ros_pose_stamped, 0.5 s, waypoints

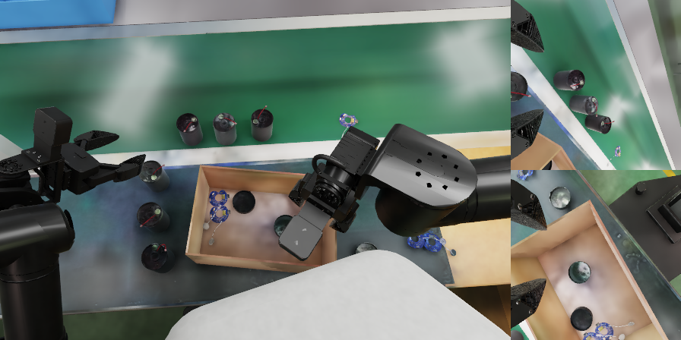R 313 -104 202, 0 0 -100, 63 78 0, 64. L 487 273 201, 60 -48 -64, -64 -77 -1, 74. Camera 148 28 861, 38 -2 -93, -7 -100 0
right_pose: {position: {x: 0.3129, y: -0.1036, z: 0.2015}, orientation: {x: 0.333, y: 0.943, z: 0.000, w: 0.000}}
right_gripper: {position: 0.0645}
left_pose: {position: {x: 0.4868, y: 0.2732, z: 0.2013}, orientation: {x: 0.852, y: -0.307, z: 0.401, w: 0.140}}
left_gripper: {position: 0.0743}

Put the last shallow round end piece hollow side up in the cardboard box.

right_pose: {position: {x: 0.2695, y: -0.2109, z: 0.1604}, orientation: {x: 0.126, y: 0.992, z: 0.000, w: 0.003}}
right_gripper: {position: 0.0635}
left_pose: {position: {x: 0.5535, y: 0.1669, z: 0.1768}, orientation: {x: 0.843, y: -0.399, z: 0.327, w: 0.152}}
left_gripper: {position: 0.0741}
